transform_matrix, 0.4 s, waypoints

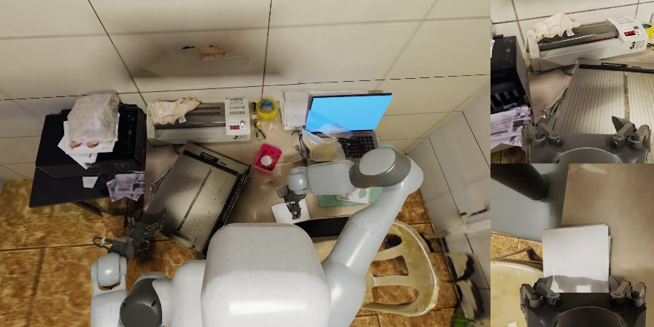R 340 -229 14, -14 -4 -99, 96 24 -14, 86. L 298 346 169, 80 -17 -58, -23 -97 -3, 89. Camera 41 -11 1234, 40 -1 -92, -1 -100 1
right matrix: -0.242 0.961 -0.136 0.340 0.970 0.240 -0.035 -0.229 -0.001 -0.140 -0.990 0.014; gripper: 0.086
left matrix: 0.558 -0.230 0.797 0.298 -0.155 -0.973 -0.172 0.346 0.815 -0.028 -0.579 0.169; gripper: 0.089

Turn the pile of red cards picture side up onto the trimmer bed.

right matrix: -0.238 0.961 -0.140 0.326 0.971 0.235 -0.036 -0.234 -0.002 -0.144 -0.990 0.014; gripper: 0.085
